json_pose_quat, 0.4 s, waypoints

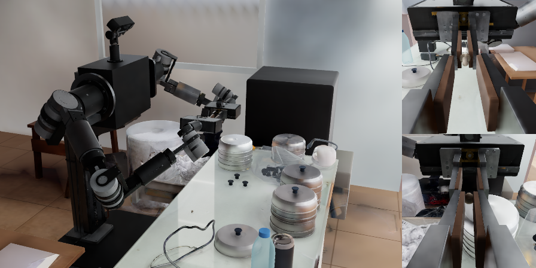R 466 -74 270, 0 99 -17, 100 0 0, 5. L 466 -44 267, -1 -100 0, -100 1 0, 15. Camera 1021 -1742 852, -32 88 -34, 94 34 0
{"right": {"position": [0.466, -0.074, 0.270], "rotation": [0.455, -0.541, -0.541, -0.455], "gripper": 0.005}, "left": {"position": [0.466, -0.044, 0.267], "rotation": [0.501, 0.498, -0.502, 0.498], "gripper": 0.015}}

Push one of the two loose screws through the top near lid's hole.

{"right": {"rotation": [0.455, -0.542, -0.541, -0.455], "gripper": 0.003}, "left": {"position": [0.466, -0.020, 0.297], "rotation": [0.502, 0.498, -0.503, 0.497], "gripper": 0.057}}
